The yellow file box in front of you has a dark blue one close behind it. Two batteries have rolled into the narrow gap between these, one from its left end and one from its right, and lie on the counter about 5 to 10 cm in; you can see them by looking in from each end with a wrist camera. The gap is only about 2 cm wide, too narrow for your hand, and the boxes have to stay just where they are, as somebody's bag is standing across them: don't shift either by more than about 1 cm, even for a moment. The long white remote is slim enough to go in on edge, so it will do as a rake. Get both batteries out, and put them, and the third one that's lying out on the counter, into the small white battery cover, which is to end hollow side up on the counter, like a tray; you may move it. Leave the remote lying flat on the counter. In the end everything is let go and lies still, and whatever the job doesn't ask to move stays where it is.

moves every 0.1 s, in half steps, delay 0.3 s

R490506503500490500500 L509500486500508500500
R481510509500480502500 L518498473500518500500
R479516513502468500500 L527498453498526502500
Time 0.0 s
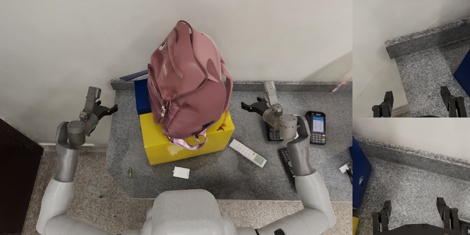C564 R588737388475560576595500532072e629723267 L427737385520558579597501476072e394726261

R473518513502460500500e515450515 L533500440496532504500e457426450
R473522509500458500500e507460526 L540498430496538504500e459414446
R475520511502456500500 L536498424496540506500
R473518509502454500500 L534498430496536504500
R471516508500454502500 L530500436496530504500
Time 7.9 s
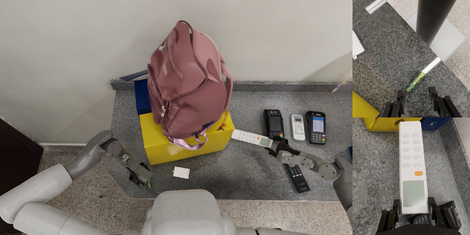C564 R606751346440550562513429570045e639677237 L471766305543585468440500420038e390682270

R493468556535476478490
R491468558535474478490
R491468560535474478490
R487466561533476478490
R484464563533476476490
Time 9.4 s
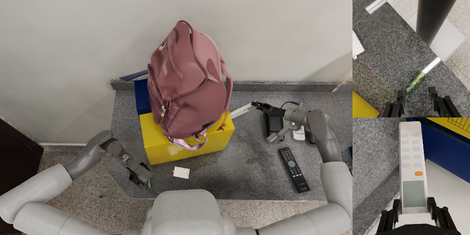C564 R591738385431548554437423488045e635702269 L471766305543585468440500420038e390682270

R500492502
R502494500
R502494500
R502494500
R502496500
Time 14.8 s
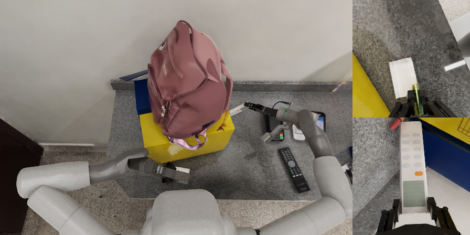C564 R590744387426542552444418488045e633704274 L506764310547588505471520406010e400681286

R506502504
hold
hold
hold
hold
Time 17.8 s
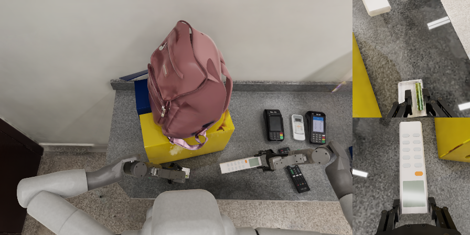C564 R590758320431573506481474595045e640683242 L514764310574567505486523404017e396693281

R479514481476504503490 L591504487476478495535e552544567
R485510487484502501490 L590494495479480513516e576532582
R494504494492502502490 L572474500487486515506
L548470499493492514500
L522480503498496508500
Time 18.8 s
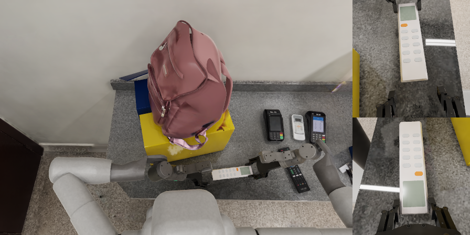C564 R583763313428568490487500599045e641688247 L538760308575566508512499401063e411699298

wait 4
L522510503
L542518506502500498500
L546520503
L538518502
L522510501498500500460
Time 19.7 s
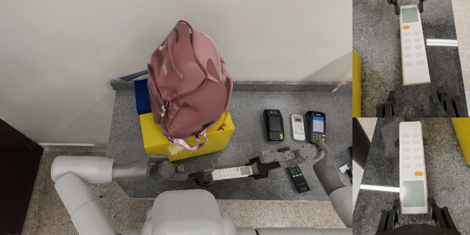C564 R583763313428569490487500599045e641688247 L542761310575565509512501401063e413700299

L508504500498500500460
L502502500498500500460
L502502500500500500460
L500502500500500500460
L500502500500500500460
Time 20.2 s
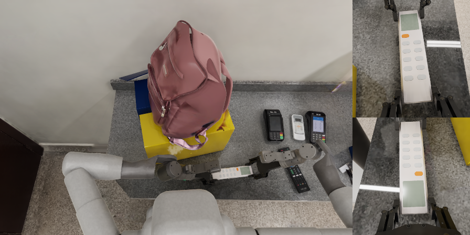C564 R583763314428569491487500599045e641688247 L547763310575565509512500401045e419702303

hold
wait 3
R498500500500500500520
R498500500500500500520
R500500500500500500518
R500500502
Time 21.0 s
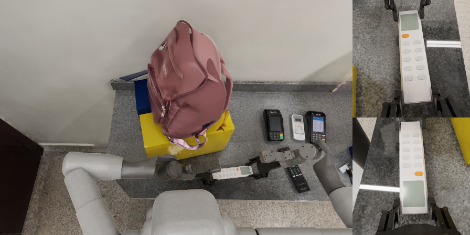C564 R583763314428569490487500599046e641688247 L547763310575565509512500401045e419702303

hold
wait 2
R520490503 L478498499502502496490
R540482506 L454498497506504494490
R516496537506510500500 L424498502519510489490
R480512567512518503500 L408494505527518483490
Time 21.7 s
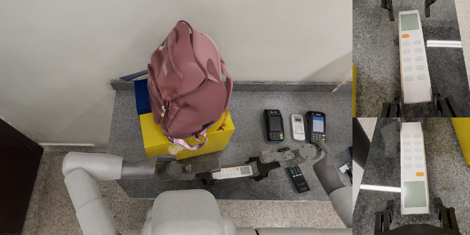C564 R584762313428568490487501599064e641689247 L546763310576564509511501401045e415702299

R459514584508518506466 L388496506529518484490
R461510596504516508466 L377496507533518484490
R462502606501514510477 L374496501535518490490
R464498608499514510494 L374496499536516494490
R464496610500514508500 L378492493538512496490e454494353
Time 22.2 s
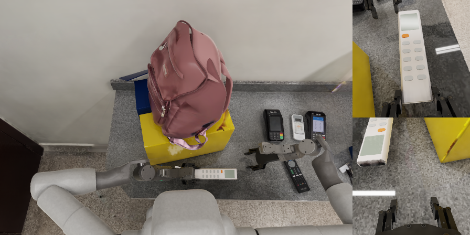C564 R581763330425566503500495600036e639695253 L522761310586550509496525403045e396699278

R462494610500514508500 L376496493538508500490e468494352
R462494608500512508500 L376492493538504504490
R464494608498512508500 L374490499540502508490
R467498596498512506500 L375484507539500512490
R471504585498510504500 L375480517539498514490
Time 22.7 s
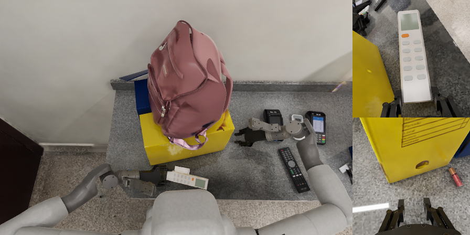C564 R571763357422561511512497599031e633709271 L491759308588545515484558420045e384696244

R481512559498506502500 L376470525539496516490
R486514541498504502500 L378468527537496518490
R495510520e489490521 L382462532537496520490
R498506506e499482510 L382458536537494520490
R504504500 L385452544537492522490
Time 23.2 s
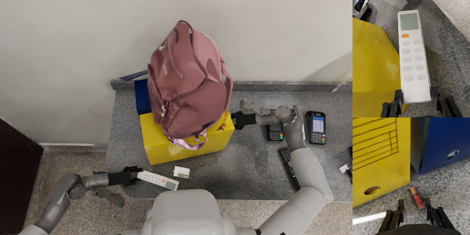C564 R565765376420558516520500598031e623714285 L461755310582549529473579444045e387692219

R504502500 L389448550535490524490
L408446569535488524490e504502492
R504502498 L423448586537484526490e498498506
L453460598535482524490
L474466605535480522490
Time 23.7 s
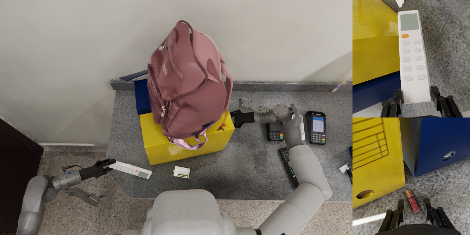C564 R564765377420558516520500598031e622713287 L433744321568553550458585468045e390695210

Re502484504 L497476592531484520490
Re504482504 L508486577525488515490
L509496553517492511490
L508502536512496509490
L507500518506498504490
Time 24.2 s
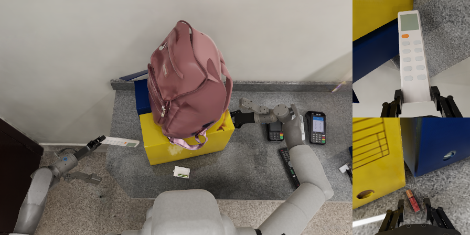C564 R565765376421559516520500598031e623712287 L426738346547547575444581484045e388695216

L506498506
hold
hold
L500496502
L500496502
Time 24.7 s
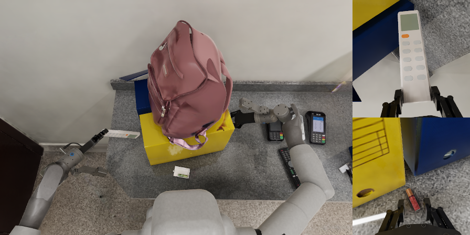C564 R565765376420558516520500598031e623711288 L427739350544546577441580486045e387696219

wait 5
L506502502
L510504503
L510504501
L510504501
L514504501
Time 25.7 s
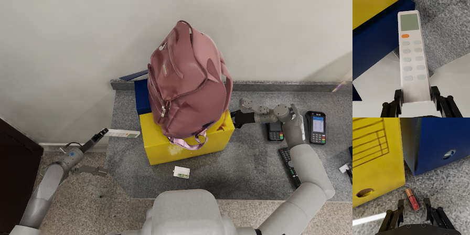C564 R565765376420558516520500598031e623711288 L428738350544545578442580486045e387696220

L512504501
L512504501
L512506501
L512506499
L512506499
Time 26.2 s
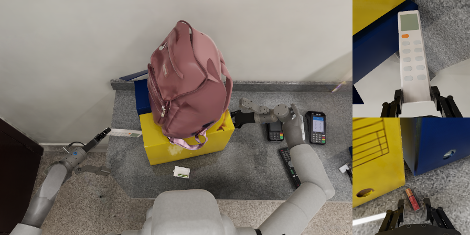C564 R565765376420558516520500598031e623711288 L430738351544545578442580486045e386696221

L514506501500500498490
L512506501
L506506498
L504504498
L502504498
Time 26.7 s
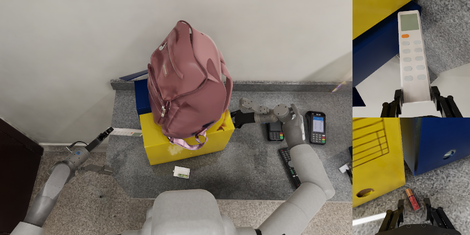C564 R565765376420558516520500598031e623711288 L432739352544544578442581487045e386695222

L502504496
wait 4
R486510501 L522506505500500496490
R474520503 L543512510500500494490
R470528498 L561522511503502488490
R478530497 L565526512503502484490
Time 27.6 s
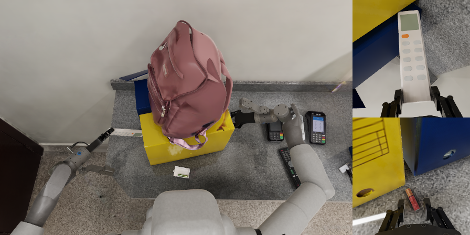C564 R565765377421558517521499598031e623711288 L434740352544544578443581487045e386695224

R490528497 L569528512501502486490
R496524498 L573522514501502488490
R498518498 L573516512501502490490
R496512498 L571514512500500494490
R498510498498500498470e500490506 L554516509
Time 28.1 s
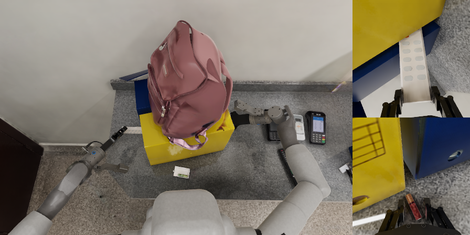C564 R561771377420558517520500598031e621713289 L450744356549536579453588489045e384695234

R498508500498500498470e500488506 L538520506
R502508498498500498482 L512522505
R502508500500500500491 L498524502
R506484494500500500491 L478512499500500506490
R511462489498500500491 L466500496497500512490
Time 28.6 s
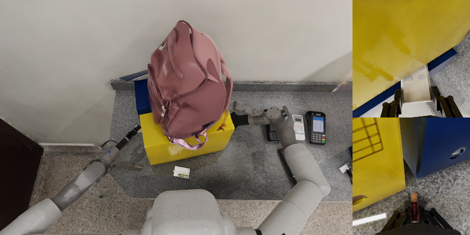C564 R560772377421559516520500598010e621711289 L461748358551535579455589490045e383695243

R522438465500498504491 L450496495495498512490
R531428444504496506491 L448492493497498510490
R541448412 L442492493499498510490
R538470390500496504491 L438492493499498510490
R531496378 L436488492497496512490
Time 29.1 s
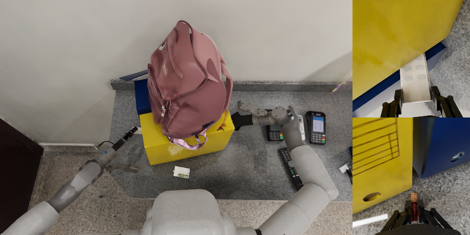C564 R566761368419556516519499598010e628706279 L453748356549540578449585489045e384695237

R523508375500498504491 L436486492497496514490
R491514375 L440488493497498512490
R467520380496498504491 L444490493497498510490
R423516404498496506491 L450494495
R400518426498498506491 L454498497e503488484
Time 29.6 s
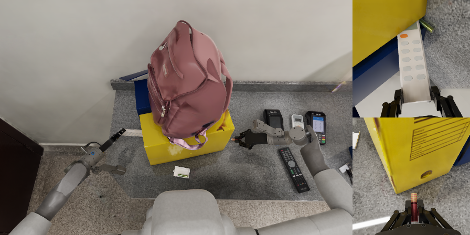C564 R571759343417554516518499598010e638698260 L441746353545545577442580487045e385695229

R381512437498496508491 L456492496502498494490e503486484
R383510441500498506491 L458488492503498486490
R379506445500498506491 L460490492503498484490
R377504445498496508491 L464492492503498484490
R388502452500496506491 L478500495502498492490
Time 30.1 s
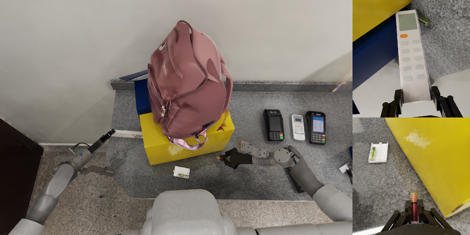C564 R544762325415549517519499598010e640696254 L430743351547542578445583488045e386693223

R400502456500498504491 L488502499
R424500466
R443498473498496504491
R473500486
R488502493
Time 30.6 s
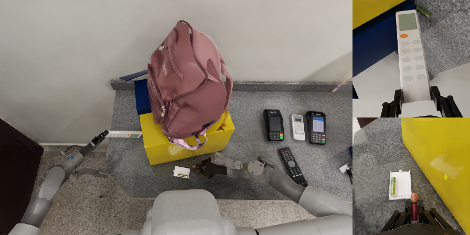C564 R522763316413546516518500598010e639700259 L427743350548539578450586489045e386693221

R498502498
R498502498
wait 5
R482510507500504500491 L488494497498498496490
R463520514500508500491 L474488495496494494490
R461526510 L476492497491484487490
R470530506 L486498499485476479490
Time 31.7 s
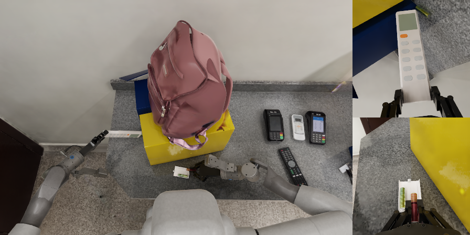C564 R516764316413545517519500598010e637705263 L425742350548539579452587487045e387693220

R482528505 L500502500483474475490
R490524501 L500502500481472475490
R496514502 L504504502481472473490
R498504500 L506502506483472473490
R502502500500502500514 L508504508481472473490
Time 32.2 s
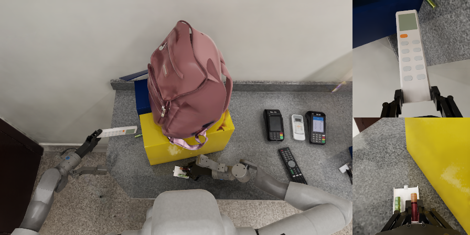C564 R511770317413545518520500598009e634710268 L421742350538541583473590467045e387693218

R502502500500502500508 L512504509481472473490
R502502498500500500505 L513504513481472473490
L515506513481472473490e490496530
R506484498 L515506515483474475490
R510464499 L515512515481474475490
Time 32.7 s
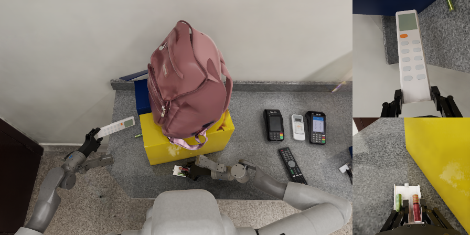C564 R510770317413545518521500598017e634710267 L420744353524549584513584448045e386693221

R526450493504496502500 L517512517482474471490
R541448486506492502500 L519508521484474471490
R568458494504488500533 L515510523486474471490
R584462503502484500533 L515514523486474469490
R587470517502488498523 L515518521484476469490
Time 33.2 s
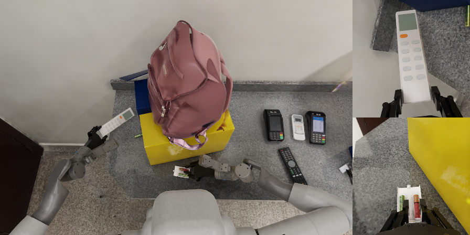C564 R517762314412545514516501599022e637704262 L423748357516558580548566443045e384694230

R579474518502490498506 L515518521484476467490
R559478513502492500500 L515520523486476467490
R545482513502494500500 L517524523488478467490
R522488509 L523532521486480465490
R507492510 L525538519486480463490
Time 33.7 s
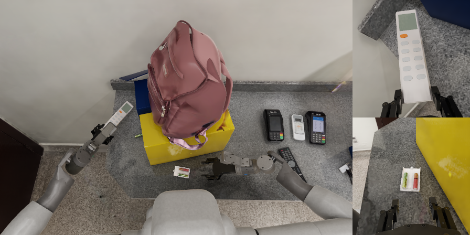C564 R536757315411545503504502600049e640696255 L426753361516564575578538450045e384694240

R498494504 L527548518486480465490
R498494502 L529556516486482469490
R498494502 L527558512489486475490
R498494504 L524554507491490481490
R498496502 L512546501494496492490
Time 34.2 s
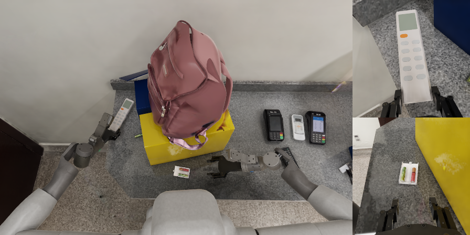C564 R538756315411545503504501600049e640695254 L432764366523567571593506463045e384695250

L506536500
L502520500
L504508498
L502502500500500500517
L502502498500500500517
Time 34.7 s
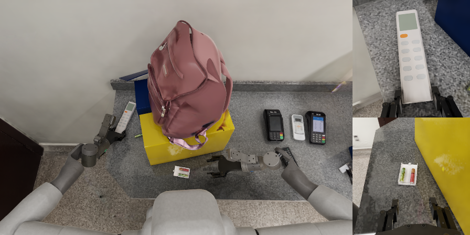C564 R538756316411545503504501600049e640695254 L434772367525568569594500467045e385696254

L504502498500500498515
L506502498
L504502498
hold
hold
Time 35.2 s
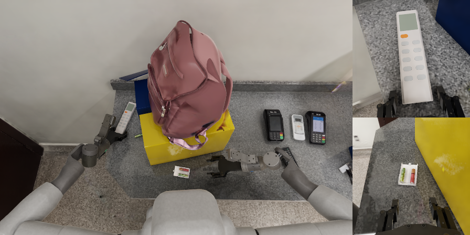C564 R538755316411545503504501600049e640695254 L434772367525567570594499467061e385696254

L502478496
L500456492500502500500
L510444499506516498500
L526450499508530496500
L528472498508536494500
L528486498508540494500
L527498491506540496469
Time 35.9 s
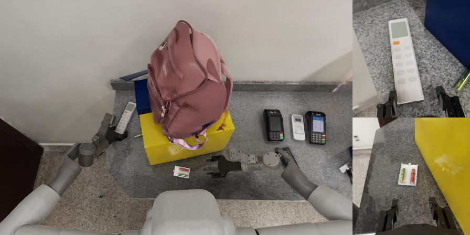C564 R537755316411545503504501600049e640695254 L439764365535566567589498455061e384695252

L529500490504540498469
L527502487504542498479
L527502489504542496495
L521506489504536498500
L517510491504530500500e507516526
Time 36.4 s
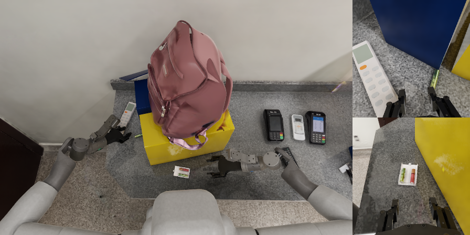C564 R537755316411545503504501600049e640695254 L448762361561560551565499424031e385696255

L512514493502522500500e507518522
L510516495500516498500
L504510498500508500500
L498504502
hold
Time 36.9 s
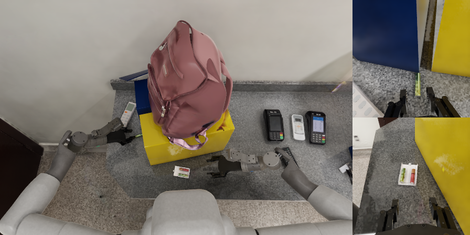C564 R537755316411545503504501600049e640695254 L454765358574558534542500409030e386698261

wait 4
L510510507500500500492
L519522511500500498492
L522526507498500498495
L514528505
L508522502
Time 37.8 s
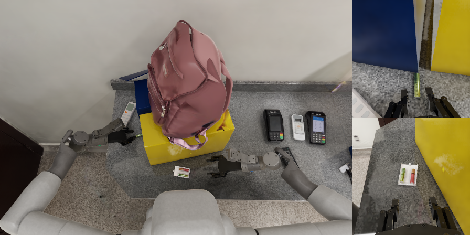C564 R537755316411545503504501600049e640695254 L455767359574558534542500409024e387699263

L504520500
L500514500
L500510500
L500506500500500500477
L500506500500500500477
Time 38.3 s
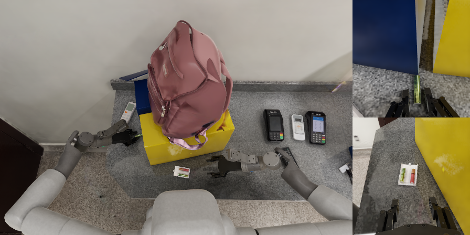C564 R537755316411545503504501600049e640695254 L457772360574558534542499409023e388700266

L500506500500500502487
L500506500500500502491
L494486494500502500491
L487464489500502500491
L488436465504508500491
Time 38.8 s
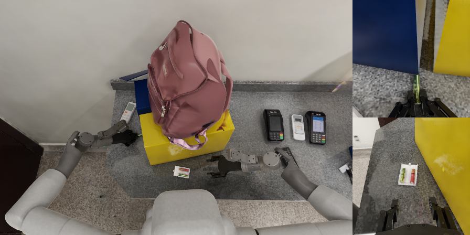C564 R537755316411545503504501600049e640695254 L457773360574558535542500409010e388700265

L495422444510516501491
L505440412512524503491
L512460392512528505491
L523486379512530505491
L527500379512530505491
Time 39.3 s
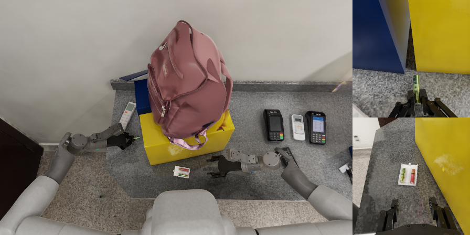C564 R537755316411545503504501600049e640695254 L455760345577558527530505405010e385696253

L543512380510530505491
L554514387510530505491
L581512404510530505491
L600512423512530505491
L617508446516528505491
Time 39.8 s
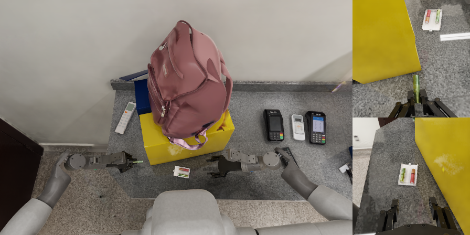C564 R537755316411545503504501600049e640695254 L463761318579560514505516401010e383695241

L622504463516524507491
L610498494517516511491
L595494521521510513491
L568490530519504511491
L549488523516502509491e513524553
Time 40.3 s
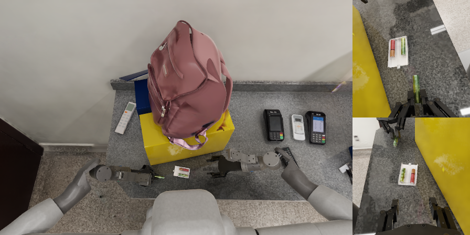C564 R537755316411545503504501600049e640695254 L491764309575566508484530406010e384697249

L525492513508502504491e509520525
L514496499
hold
hold
hold
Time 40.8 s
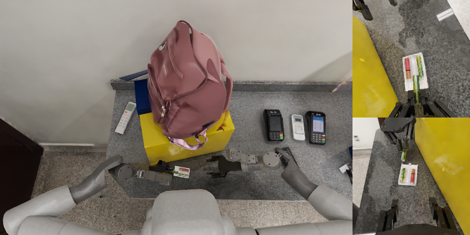C564 R537755316411545503504501600049e640695254 L500763313572569513481537409010e387700262

L520506507502502506491
L537514512503504514491
L541520514505504512491
L535524514504504506491
L520526505
L508524500
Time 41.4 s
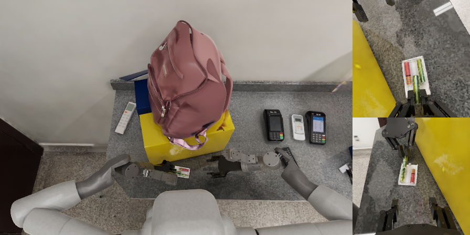C564 R537755316411545503504501600049e640695254 L505766315567573513477537410009e389702268

L502514500
L500506500
L500502500500500500514
L500502500500500500507
L500502500500500500505
